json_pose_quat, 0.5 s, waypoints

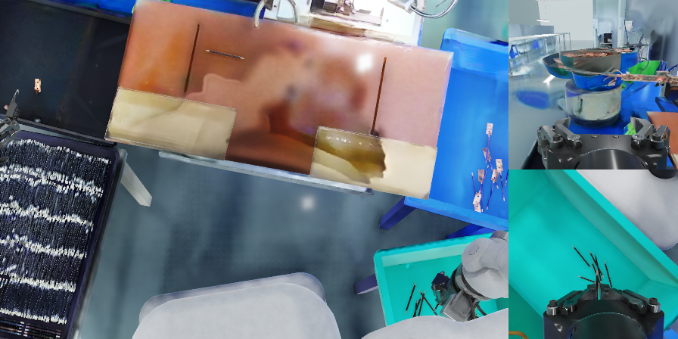R 91 -435 -198, -13 5 -99, 70 71 -6, 3. L 541 326 154, 93 -25 -27, -26 -96 -1, 88. Camera 85 -47 1136, 25 -4 -97, -15 -99 0
{"right": {"position": [0.091, -0.435, -0.198], "rotation": [0.071, -0.382, -0.921, 0.002], "gripper": 0.003}, "left": {"position": [0.541, 0.326, 0.154], "rotation": [0.078, 0.790, -0.107, 0.599], "gripper": 0.088}}

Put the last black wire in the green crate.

{"right": {"position": [0.089, -0.435, -0.202], "rotation": [0.072, -0.384, -0.921, 0.003], "gripper": 0.028}}
